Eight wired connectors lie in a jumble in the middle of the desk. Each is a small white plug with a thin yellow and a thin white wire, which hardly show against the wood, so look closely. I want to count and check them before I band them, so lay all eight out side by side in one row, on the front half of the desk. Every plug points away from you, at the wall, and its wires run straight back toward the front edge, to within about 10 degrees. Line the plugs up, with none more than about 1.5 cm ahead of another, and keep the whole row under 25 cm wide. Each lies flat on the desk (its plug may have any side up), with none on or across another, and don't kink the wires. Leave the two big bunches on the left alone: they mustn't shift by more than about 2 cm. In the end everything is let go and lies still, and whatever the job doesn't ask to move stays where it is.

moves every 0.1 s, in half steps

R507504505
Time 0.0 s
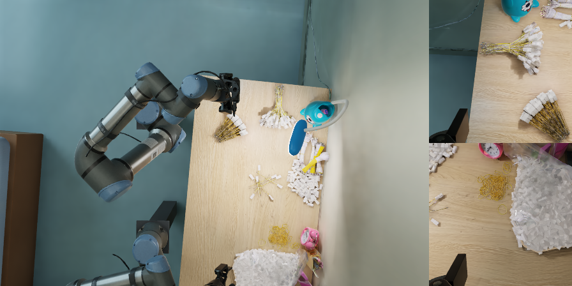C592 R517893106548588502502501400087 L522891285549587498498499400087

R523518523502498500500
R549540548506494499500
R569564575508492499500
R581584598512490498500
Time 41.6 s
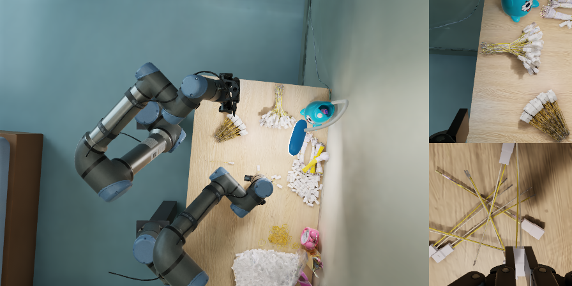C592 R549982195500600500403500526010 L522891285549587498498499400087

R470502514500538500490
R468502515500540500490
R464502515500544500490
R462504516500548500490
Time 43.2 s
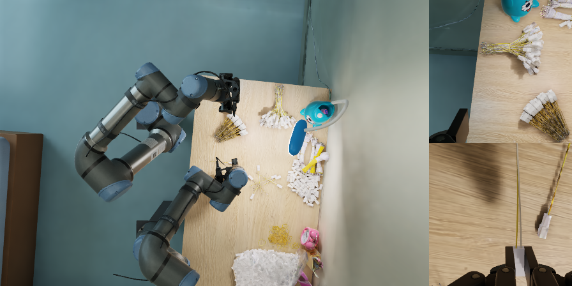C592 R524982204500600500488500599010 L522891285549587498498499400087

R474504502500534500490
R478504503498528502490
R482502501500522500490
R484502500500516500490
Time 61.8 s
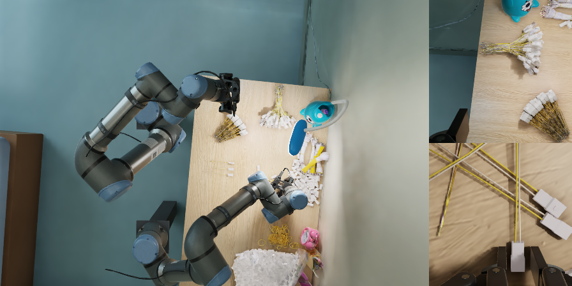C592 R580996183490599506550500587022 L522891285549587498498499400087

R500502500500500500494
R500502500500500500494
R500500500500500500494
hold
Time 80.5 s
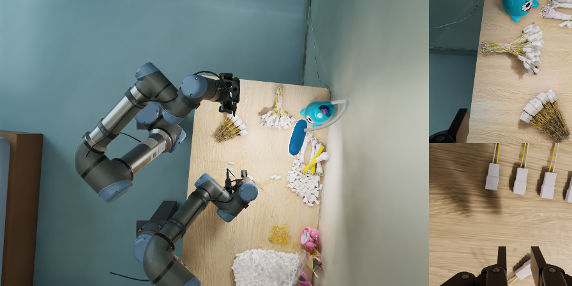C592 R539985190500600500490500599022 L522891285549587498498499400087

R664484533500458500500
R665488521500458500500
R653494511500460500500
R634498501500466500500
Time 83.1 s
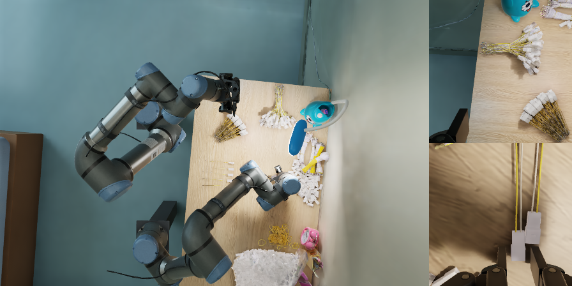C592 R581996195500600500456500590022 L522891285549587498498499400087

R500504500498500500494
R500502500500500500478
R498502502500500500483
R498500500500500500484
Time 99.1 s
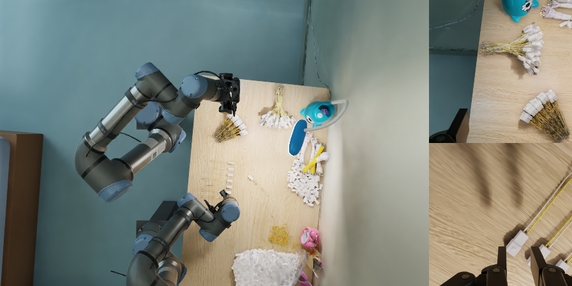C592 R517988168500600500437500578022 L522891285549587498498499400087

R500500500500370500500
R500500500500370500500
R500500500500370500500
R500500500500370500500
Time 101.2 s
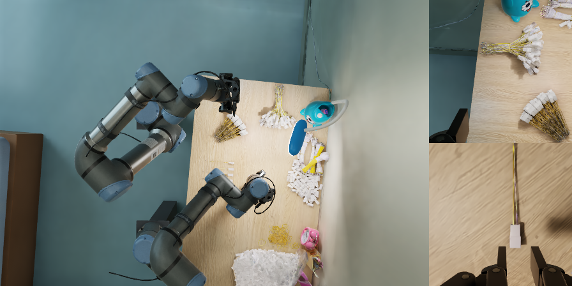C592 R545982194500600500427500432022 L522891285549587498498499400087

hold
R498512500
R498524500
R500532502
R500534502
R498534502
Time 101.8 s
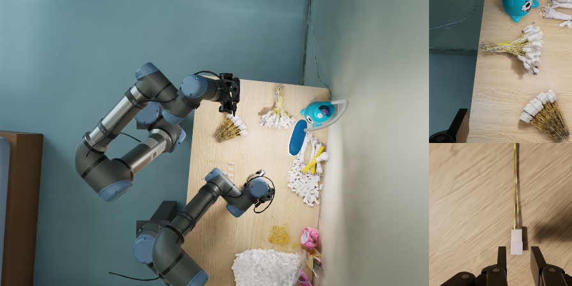C592 R545987194500600500427500432022 L522891285549587498498499400087

R498534500
R498534500
R500534500
R498530500
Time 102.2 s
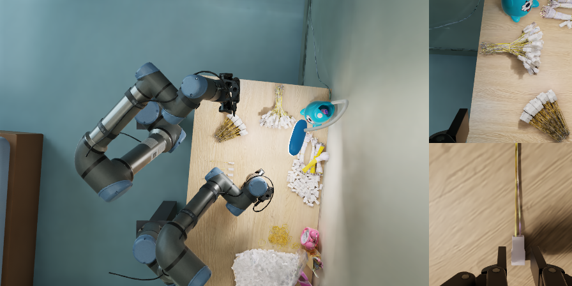C592 R545993194500600500427500432022 L522891285549587498498499400087

R498524500
R498516500
R500514500
R500508500
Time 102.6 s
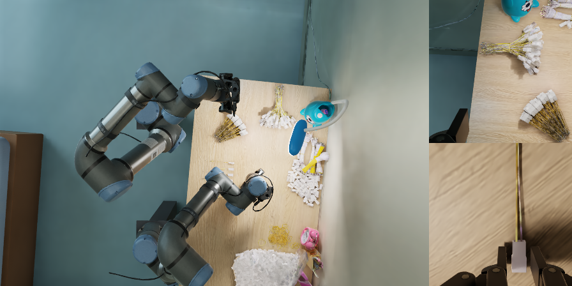C592 R545996194500600500427500432022 L522891285549587498498499400087

R500506500
R500504500500500500494
R500504500500500500494
R498502500500500500478
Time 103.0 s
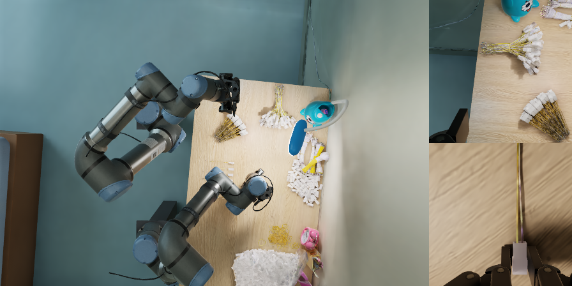C592 R545997194500600500427500432017 L522891285549587498498499400087

R498500498500500500483
R500500500500500500484
R500498500500500500489
R500498500500500500489
R500500500500500500489
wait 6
R500490500
R500482500
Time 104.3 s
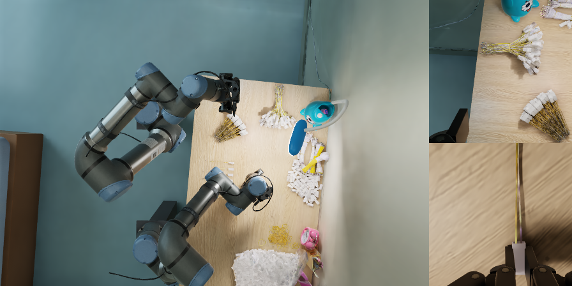C592 R544996194500600500427500432011 L522891285549587498498499400087

R500458500
R502440502
R502428502500516498490
R502430502500532500490
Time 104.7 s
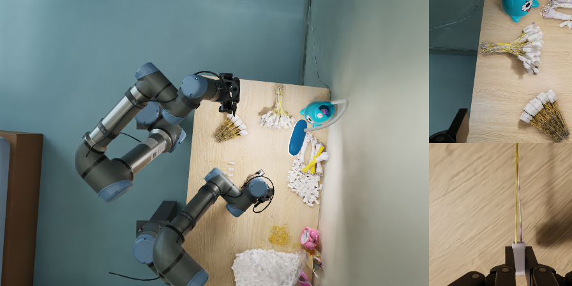C592 R544986194500600500424500435011 L522891285549587498498499400087

R500454500500576500490
R502478502500606500490
R500498500500630498490
R500500500500630500490
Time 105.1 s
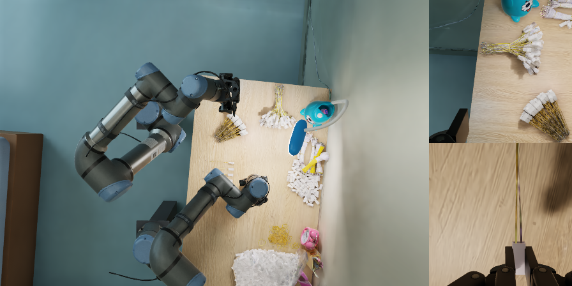C592 R544982194500600500400500495011 L522891285549587498498499400087

R500500500500630500490
R500498500500630500490
R502498498500630500490
R500498500500630500490
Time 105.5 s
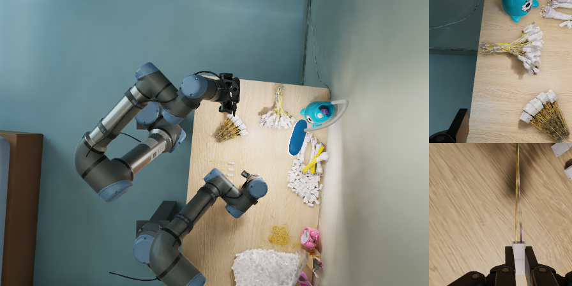C592 R544982194500600500428500570011 L522891285549587498498499400087

R500498498500582500490
R500498500500534500490
hold
hold
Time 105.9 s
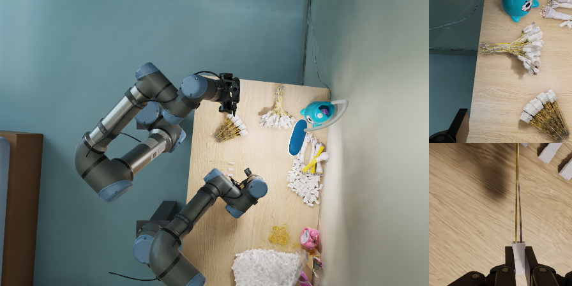C592 R545982194500600500448500585011 L522891285549587498498499400087

hold
hold
R493502491500506500490
R475508467500518500490
R448516433500536500490
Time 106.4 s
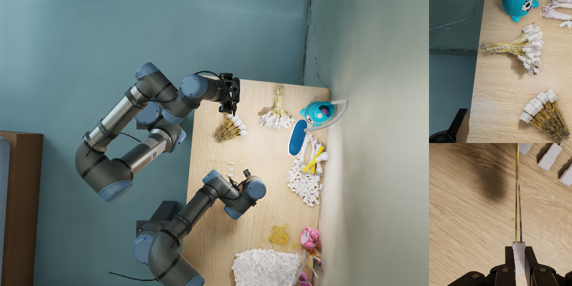C592 R543983192500600500451500587011 L522891285549587498498499400087

R424524404500552500490
R407530388500562500490
R400534383500566500490
R405534388500562500490
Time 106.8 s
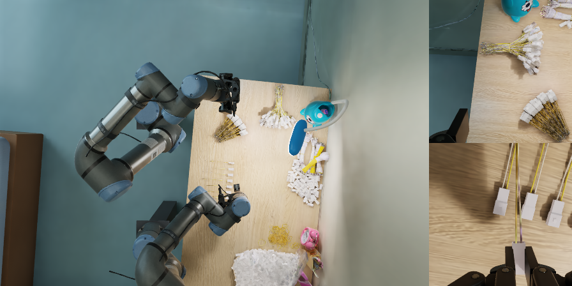C592 R525989171500600500489500599011 L522891285549587498498499400087

R420530406500550500490
R447520439500532500490
R476508471500516500490
R493502493
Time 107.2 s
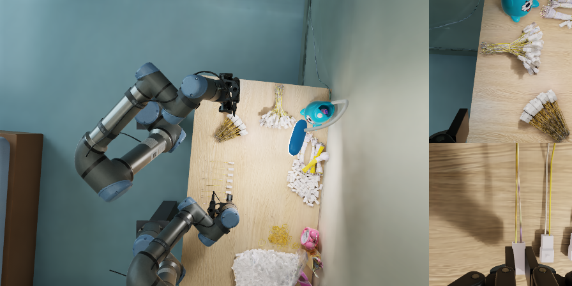C592 R517992161500600500509500600011 L522891285549587498498499400087

hold
hold
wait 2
R500506500
R500514500
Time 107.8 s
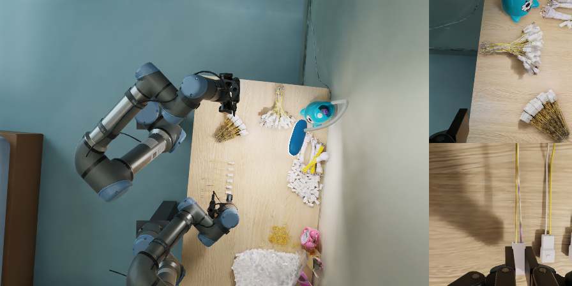C592 R517992161500600500509500600011 L522891285549587498498499400087

R500520500
R500522500
R500518500
R500514498
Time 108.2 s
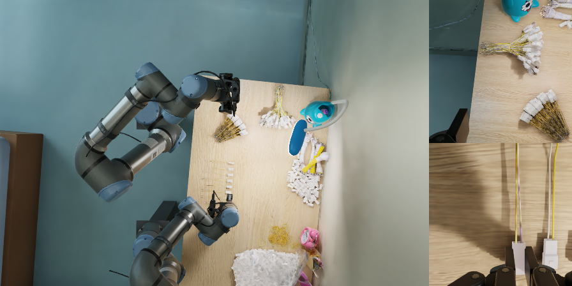C592 R517995161500600500509500600011 L522891285549587498498499400087

R498508498500500500514
R498506498500500500512
R500504500500500500512
R500502500
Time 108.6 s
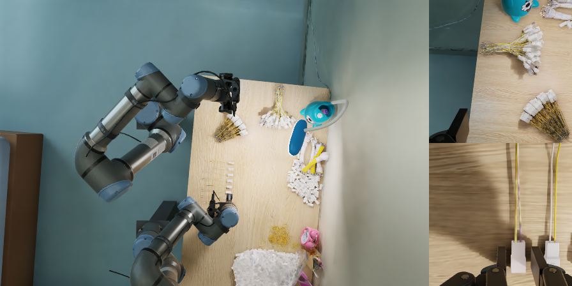C592 R517996161500600500509500600023 L522891285549587498498499400087

R500492500
R500482500
R500460500
R502446502
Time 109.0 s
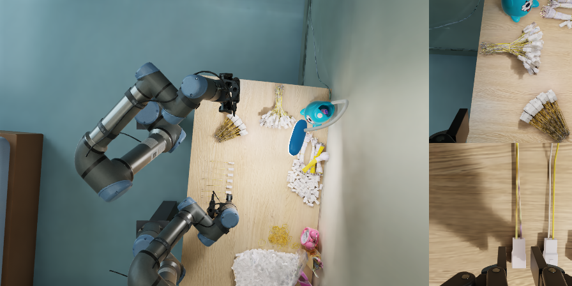C592 R516992161500600500509500600022 L522891285549587498498499400087

R502458502
R502482502
hold
hold
R476504516
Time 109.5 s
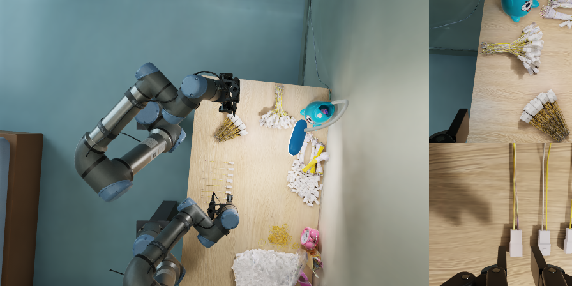C592 R516988161500600500509500600022 L522891285549587498498499400087

R419512544
R369520561
R378520550
R433510524
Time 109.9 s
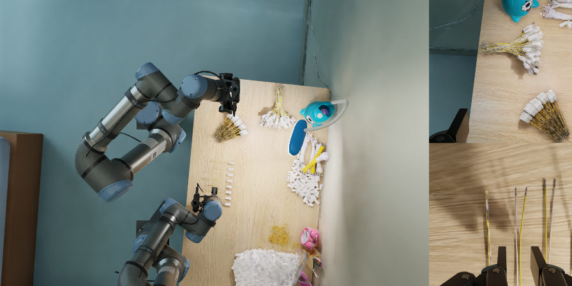C592 R499991169500600500509500600022 L522891285549587498498499400087

R481502507
R500500500
hold
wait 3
R500502500500500500478
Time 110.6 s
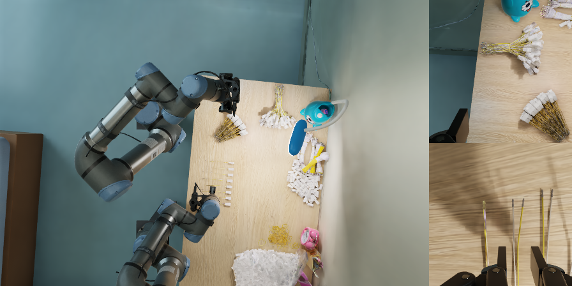C592 R497991170500600500509500600022 L522891285549587498498499400087

R500504500500500500478
R500506500500500500478
R500506500500500500493
R500506500
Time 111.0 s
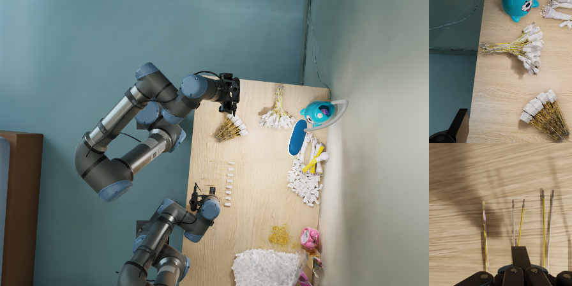C592 R497992170500600500509500600000 L522891285549587498498499400087

R500506500
R500506500
R500506500
R500506500
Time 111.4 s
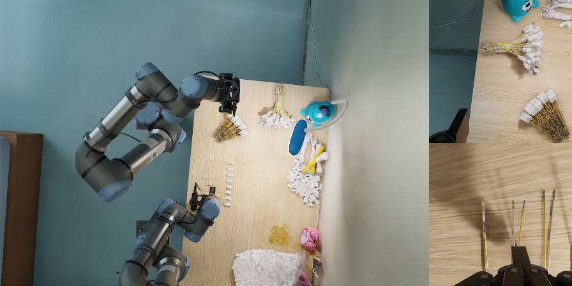C592 R497993170500600500509500600000 L522891285549587498498499400087

R500506498
R500506500
R500504500
R500506500
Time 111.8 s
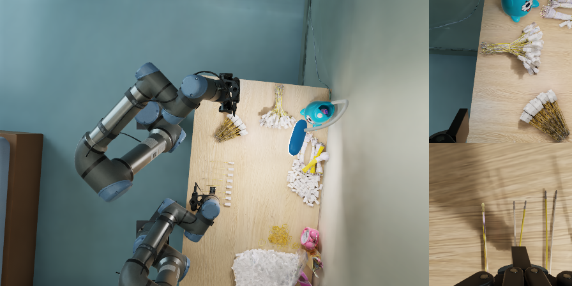C592 R497994170500600500509500600000 L522891285549587498498499400087

R500506500
R500506500
R500504500
hold
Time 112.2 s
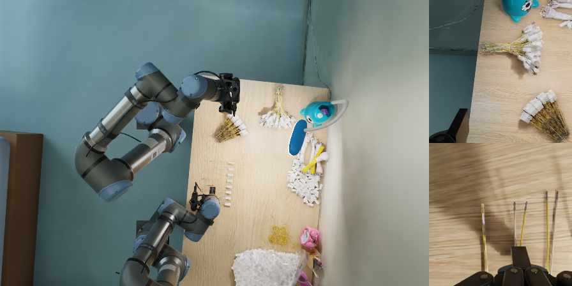C592 R497995170500600500509500600000 L522891285549587498498499400087

R500504500
R500506500
R500506500
R500504500
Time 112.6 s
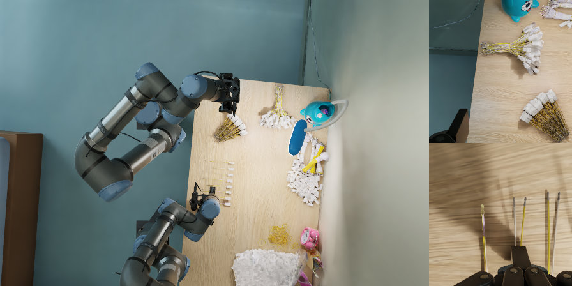C592 R497996170500600500509500600000 L522891285549587498498499400087

R500504500
R500504500
R500504500
hold
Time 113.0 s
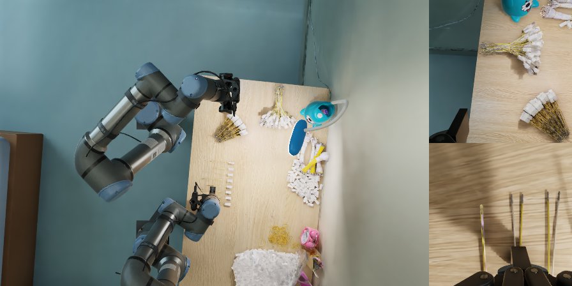C592 R497996170500600500509500600000 L522891285549587498498499400087

R500500500
hold
R500498500
R500496500
R500494500
R502494502
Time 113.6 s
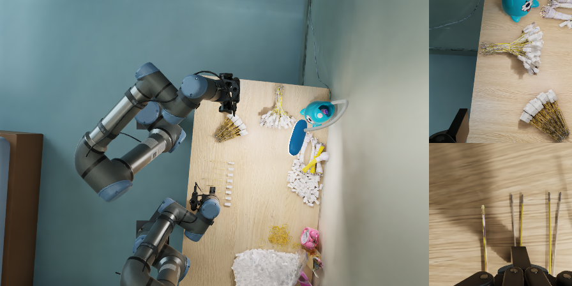C592 R497996170500600500509500600000 L522891285549587498498499400087

R503488504
R503480504
R500466502
R500458502
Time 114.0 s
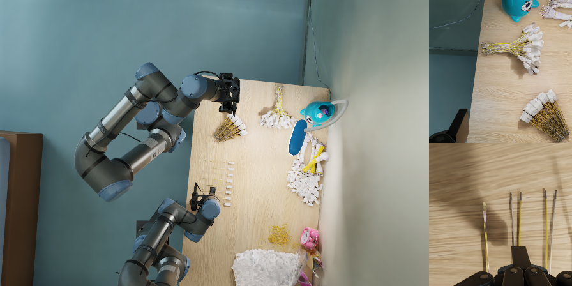C592 R497993170500600500509500600000 L522891285549587498498499400087

R500468502
R503484504
R503498504
hold
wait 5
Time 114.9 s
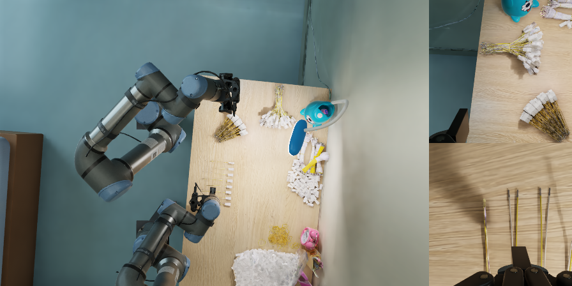C592 R497990170500600500509500600000 L522891285549587498498499400087

R502504530
R508516584
R507524606
R504518570
